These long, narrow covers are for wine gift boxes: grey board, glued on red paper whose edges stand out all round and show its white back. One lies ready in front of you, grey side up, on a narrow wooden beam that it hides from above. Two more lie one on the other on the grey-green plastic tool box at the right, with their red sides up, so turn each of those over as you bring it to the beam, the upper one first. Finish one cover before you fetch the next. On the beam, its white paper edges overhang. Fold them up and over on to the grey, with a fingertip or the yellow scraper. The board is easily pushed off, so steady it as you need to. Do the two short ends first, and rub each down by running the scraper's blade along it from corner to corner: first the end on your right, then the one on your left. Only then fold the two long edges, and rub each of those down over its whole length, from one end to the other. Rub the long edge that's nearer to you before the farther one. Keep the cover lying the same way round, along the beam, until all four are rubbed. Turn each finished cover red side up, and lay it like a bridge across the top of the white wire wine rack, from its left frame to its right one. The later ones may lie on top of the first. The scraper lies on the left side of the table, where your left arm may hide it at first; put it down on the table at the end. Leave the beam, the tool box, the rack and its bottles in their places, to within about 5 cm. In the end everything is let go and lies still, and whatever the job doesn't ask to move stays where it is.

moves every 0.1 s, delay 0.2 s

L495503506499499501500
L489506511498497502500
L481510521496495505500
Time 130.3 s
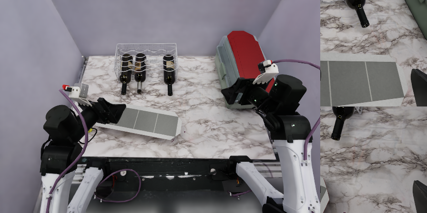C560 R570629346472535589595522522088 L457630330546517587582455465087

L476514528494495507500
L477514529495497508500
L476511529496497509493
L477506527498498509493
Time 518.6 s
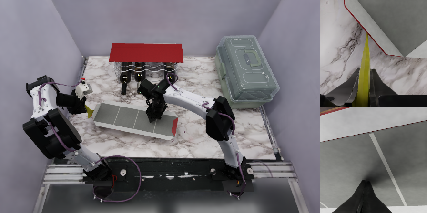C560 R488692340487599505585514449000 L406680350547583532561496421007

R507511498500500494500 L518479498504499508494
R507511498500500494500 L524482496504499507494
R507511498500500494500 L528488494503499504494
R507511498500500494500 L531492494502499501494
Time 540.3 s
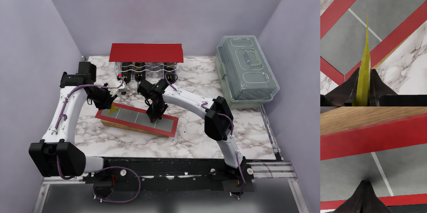C560 R491692339494600504586507449009 L441666347538589526549504413007

R500441507511494527500 L499502491496499500494
R507440507514493534508 L499502492497499500494
R508441510516492538508 L499502493
R508447513517492540512 L502501493498497499494
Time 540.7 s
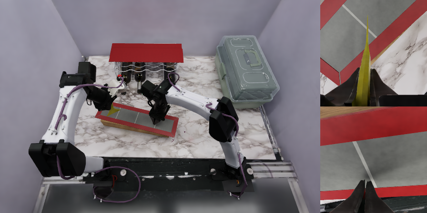C560 R495688335487599504588514454003 L441667345539589523549501413007

R506453513517491540506 L505500492497495497494
R506456511517490540509 L512498488496489495494
R505454510518489540506 L519497484494483492494
R505451510520488540510 L526496479493478489494
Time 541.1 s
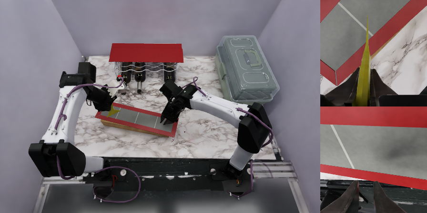C560 R505685335463592511583538459015 L441666344539589523551499414007

R505449509521488540506 L530495479493476488494
R507449508521488540509 L532495480493474487494
R509449508522487540506 L532495483493473487494
R510449506522487540510 L532496484492472486494
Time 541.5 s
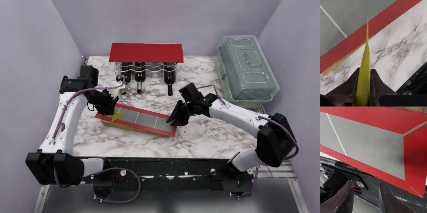C560 R512683334440579515572561466026 L448665337542588524566489426007

R511449505523486539506 L532495485493472486494
R513447503523487539510 L536496487494475488494
R514446502524487539506 L540496489495479490494
R516447501525487538510 L543498493497484494494
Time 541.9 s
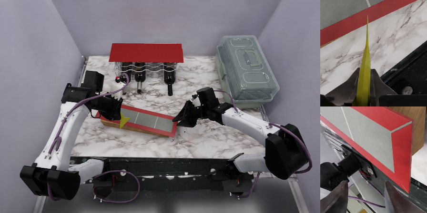C560 R519681334421559518554580473036 L457663330546584527579475443007

R517448499526487536506 L543500497499487497494
R512450499525488529505 L531502502501489500494
R512461498524488525500 L531502504502489500494
R513473498524489521500 L534502504503490501494
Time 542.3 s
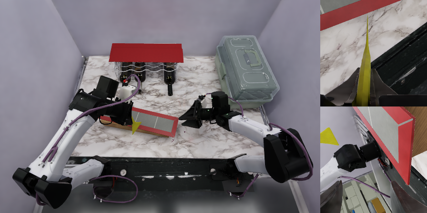C560 R525678335408534520531593481045 L471662324549583525580469448007

R513481498521490517500 L529502506503491501494
R510494499518491513500 L534503505503492500494
R506500501518491511500 L535501508504491500494
R504502502517492509500 L533499508505491500494
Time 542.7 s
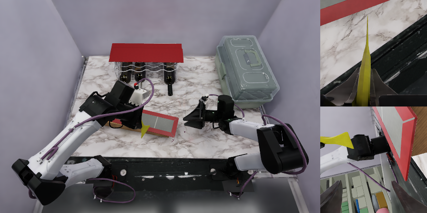C560 R528680334404521518519597489046 L479663321548584525581469450007

R502506503514493507500 L539496506505493499494
R500503505515493507500 L542492508506492497494
R499497505515494506500 L537490511507492496494
R499495504512494506500 L541490508507493496494
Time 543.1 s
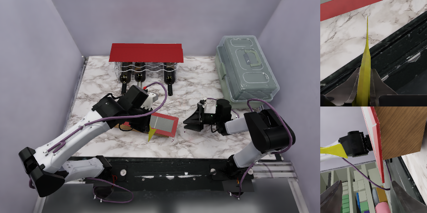C560 R528689334403519515517598489046 L489665318545586524582470452007

R499490505512495506500 L542491507507492496494
R496486506511495506500 L541490507507493496494
R494484507510494506500 L537491508506493496494
R487480508511492507500 L523491512506493496494
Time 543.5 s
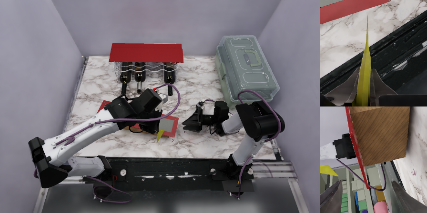C560 R528695335403518515516598487046 L499664315545586523582470451007

R481478511512490508500 L516490514507493496494
R477478513513488508500 L511491512507494496494
R477477513513489509500 L511491511507495496494
R484476511513491508500 L511491511507496496494
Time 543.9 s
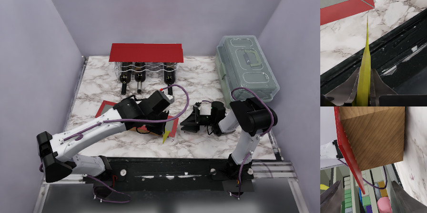C560 R524696335402517510515598486046 L502664315544586525584470454007

R487478509513492508500 L511491511507496496494
R489479509512492507500 L509491510506497496494
R488480509513492507500 L507494508504497497494
R489481509513492507500 L503497505
